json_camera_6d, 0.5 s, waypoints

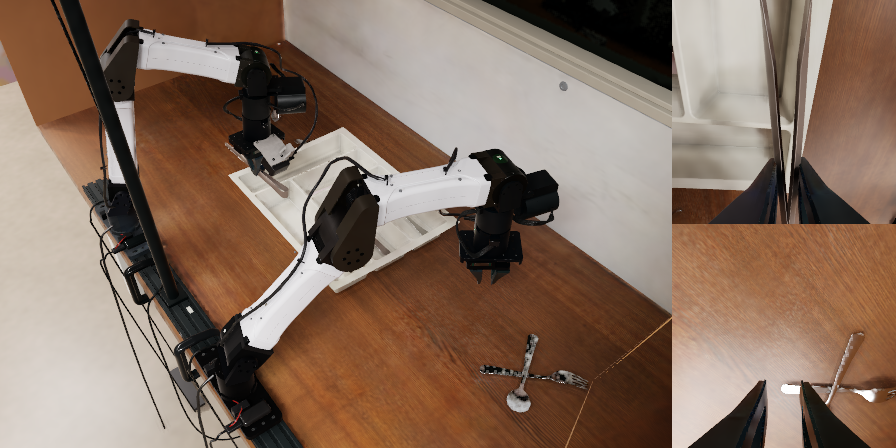R 268 96 1118, 9 69 72, 99 2 -14, 20. L -170 -120 1361, -6 73 68, -75 42 -51, 13. Camera 987, -1 -72 -70
{"right": {"position": [0.268, 0.096, 1.118], "rotation": [0.109, -0.721, 0.684, 0.990, 0.017, -0.139], "gripper": 0.020}, "left": {"position": [-0.170, -0.120, 1.361], "rotation": [0.659, 0.542, -0.521, -0.749, 0.418, -0.513], "gripper": 0.013}}

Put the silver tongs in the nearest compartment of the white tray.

{"right": {"position": [0.335, 0.186, 1.087], "rotation": [0.334, -0.713, 0.616, 0.935, 0.168, -0.312], "gripper": 0.020}, "left": {"position": [-0.068, -0.055, 1.304], "rotation": [0.586, 0.565, -0.581, -0.810, 0.409, -0.420], "gripper": 0.008}}
